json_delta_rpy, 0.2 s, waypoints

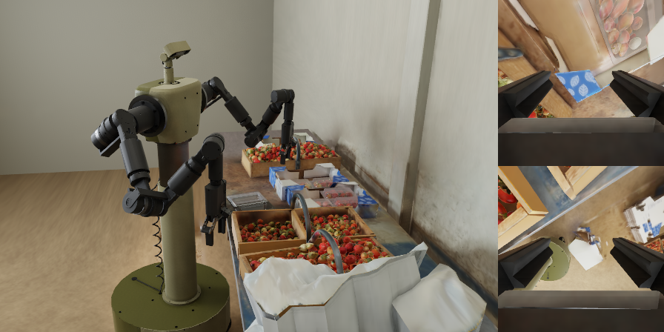R 395 -428 119, -1 -3 -100, -2 -100 3, 78. L 398 415 118, -4 -1 -100, 1 -100 0, 78. Camera 951 -1611 857, -33 88 -34, 94 35 0

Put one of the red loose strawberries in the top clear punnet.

{"right": {"position": {"x": 5.1, "y": 13.1, "z": 0.7}, "rotation": {"roll": -0.1, "pitch": -0.5, "yaw": 1.7}}}
